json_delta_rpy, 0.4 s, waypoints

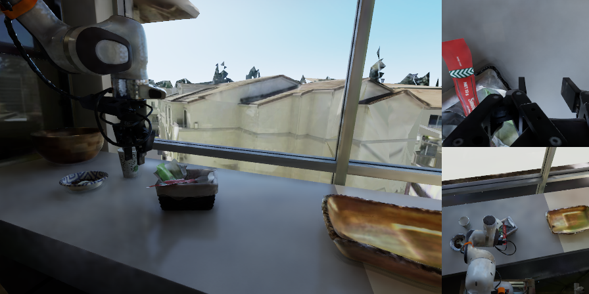R 381 39 158, 6 10 -99, -4 99 9, 45. Camera -4 -470 333, 84 50 -22, 51 -86 2

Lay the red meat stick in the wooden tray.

{"arm": {"position": {"x": -2.5, "y": -94.8, "z": -2.0}, "rotation": {"roll": -10.9, "pitch": 3.4, "yaw": 2.7}, "grip": 0.52}}
